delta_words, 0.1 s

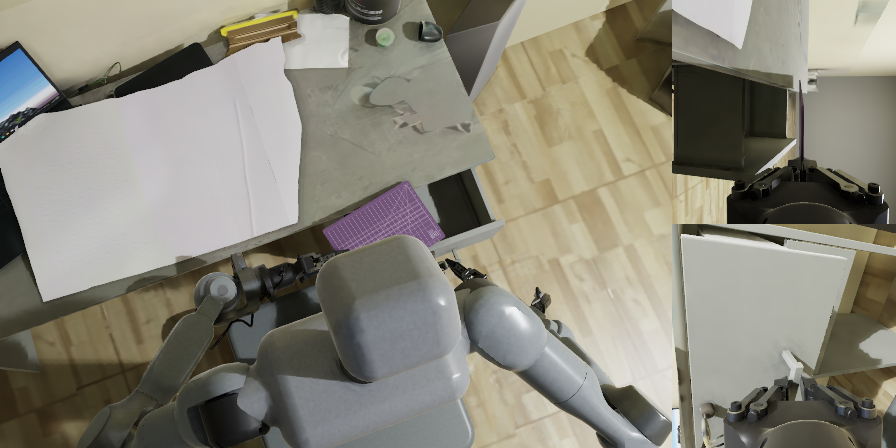R 262 1908 318, -64 42 64, 30 91 -29, 16. L 21 1734 312, 91 18 38, 16 -98 8, 2. Camera 1781, 0 98 21, 100 0 0

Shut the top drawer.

R right 20 near 53 tipaway 0 close 16 L right 42 up 35 away 9 tipnear 2 cw 7 tipleft 4 close 2
